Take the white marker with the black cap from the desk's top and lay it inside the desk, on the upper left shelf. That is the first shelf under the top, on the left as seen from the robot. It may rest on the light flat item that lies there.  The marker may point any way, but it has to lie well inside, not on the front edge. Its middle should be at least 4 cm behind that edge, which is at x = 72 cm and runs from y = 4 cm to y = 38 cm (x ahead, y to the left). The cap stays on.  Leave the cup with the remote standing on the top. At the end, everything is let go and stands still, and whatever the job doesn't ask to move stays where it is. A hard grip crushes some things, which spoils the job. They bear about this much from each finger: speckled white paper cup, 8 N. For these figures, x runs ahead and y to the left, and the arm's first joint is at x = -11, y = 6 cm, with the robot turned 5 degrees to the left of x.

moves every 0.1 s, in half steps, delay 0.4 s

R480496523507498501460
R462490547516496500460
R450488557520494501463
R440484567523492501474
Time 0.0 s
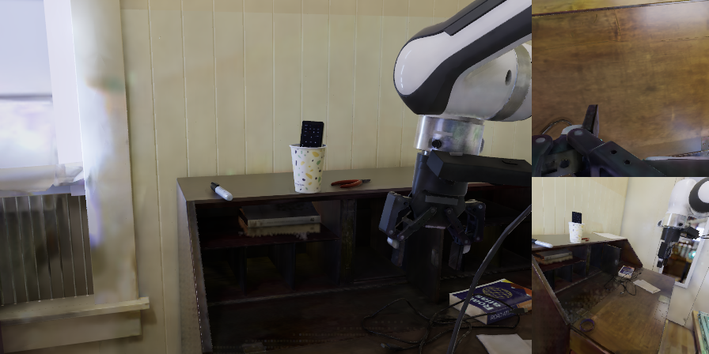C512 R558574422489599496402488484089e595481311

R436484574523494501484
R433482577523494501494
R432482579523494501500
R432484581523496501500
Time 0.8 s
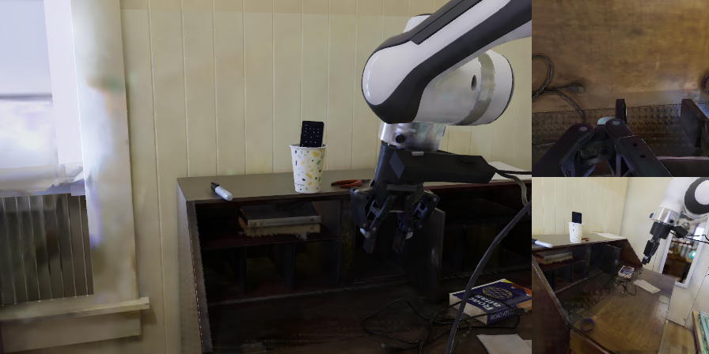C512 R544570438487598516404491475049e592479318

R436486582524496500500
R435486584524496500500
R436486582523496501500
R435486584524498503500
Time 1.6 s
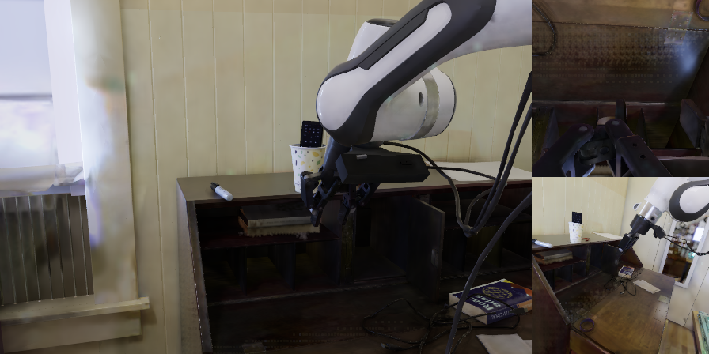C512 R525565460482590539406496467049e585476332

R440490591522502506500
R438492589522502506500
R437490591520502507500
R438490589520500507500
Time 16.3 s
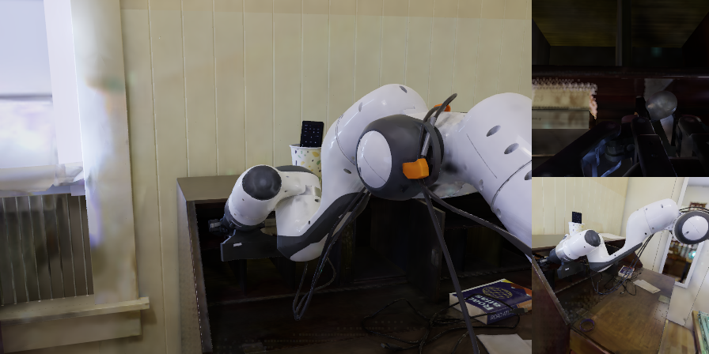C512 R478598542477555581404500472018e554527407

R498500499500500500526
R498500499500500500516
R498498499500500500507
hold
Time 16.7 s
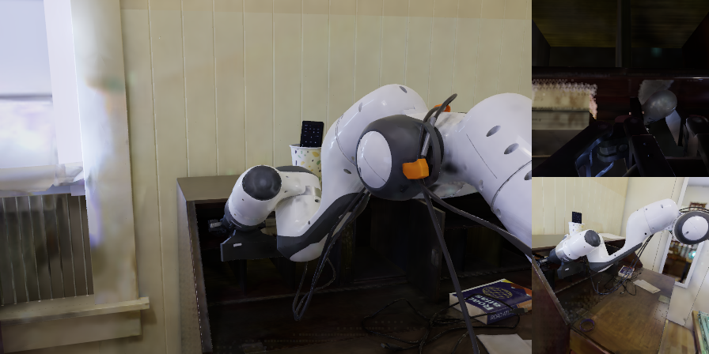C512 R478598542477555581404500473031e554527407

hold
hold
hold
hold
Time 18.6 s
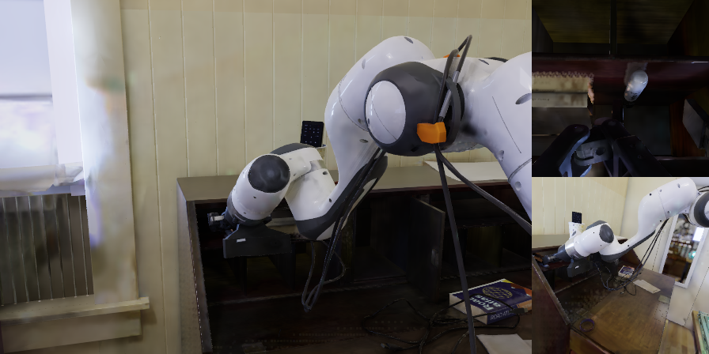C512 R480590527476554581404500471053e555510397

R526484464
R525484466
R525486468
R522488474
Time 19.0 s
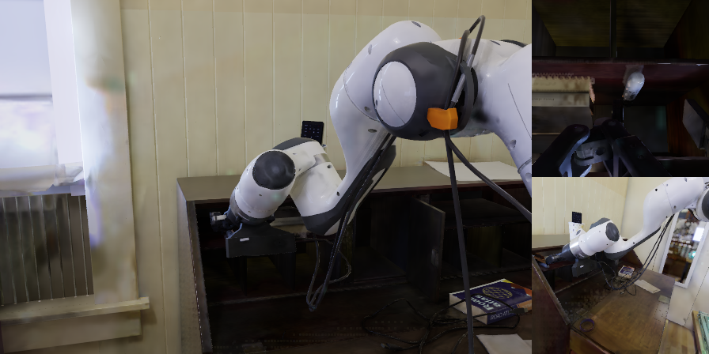C512 R482588522476555580404500471053e556505393

R521490481
R520492486
R519492487
R519492487
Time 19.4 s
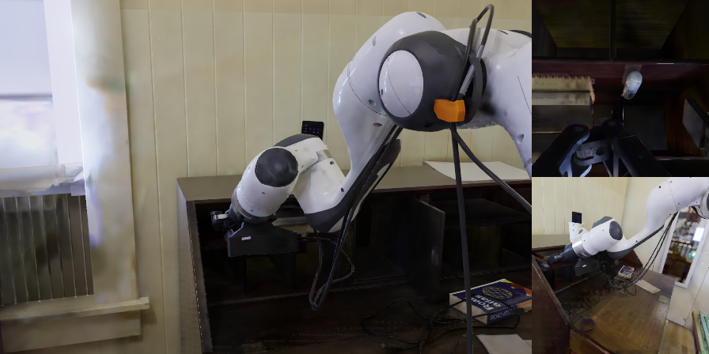C512 R482587519475555580404500471053e557503391

R515492489
R509494492
R505496494
hold
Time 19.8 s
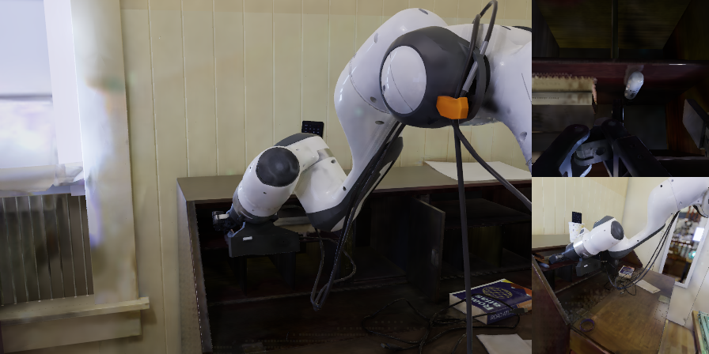C512 R483587518476555580404500471053e557502390

hold
R497502503
R497502503
R497502503
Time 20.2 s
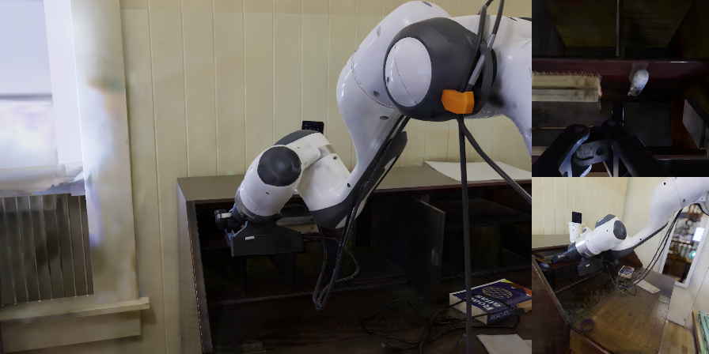C512 R485586517477555581404500473053e557500389

R497502503
R497502503
R497502503
R497502503
R497502503
R497502503
R497502503
R497502503
R497502503
R497502503
R497502503
R496502505
R496500505
R497500503
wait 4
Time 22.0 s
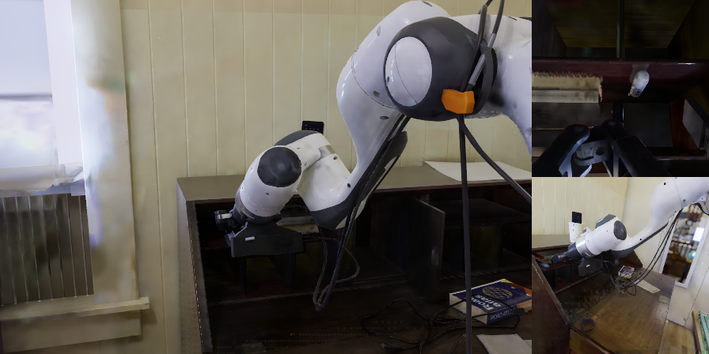C512 R485586517477555581404500473053e557500389

hold
hold
hold
hold
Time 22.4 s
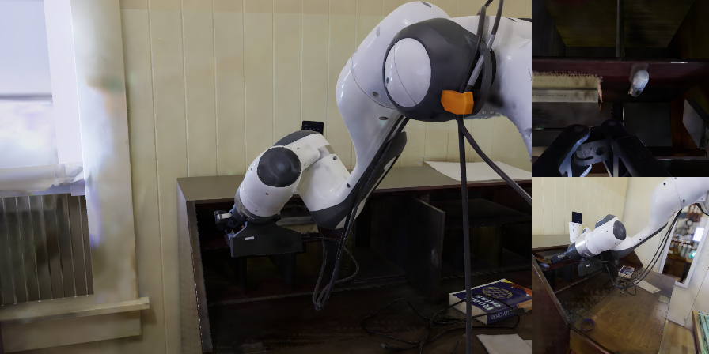C512 R485586517477555581404500473053e557500389

hold
hold
hold
hold
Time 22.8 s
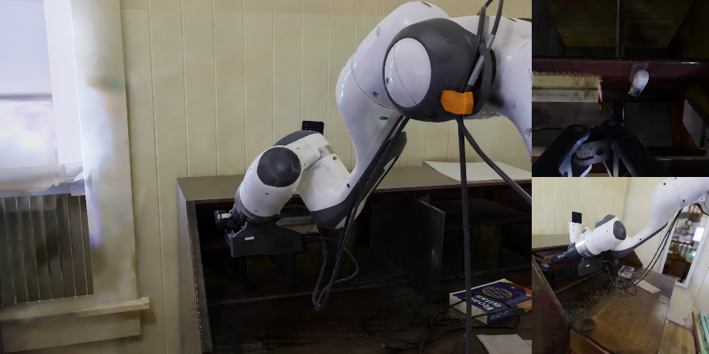C512 R485586517477555581404500473053e557500389

hold
hold
hold
hold
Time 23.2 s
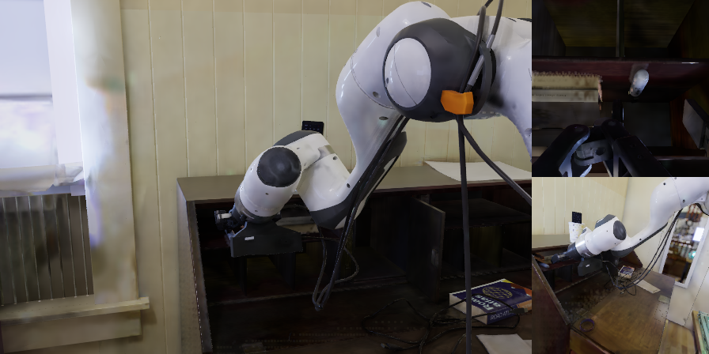C512 R485586517477555581404500473053e557500389

done
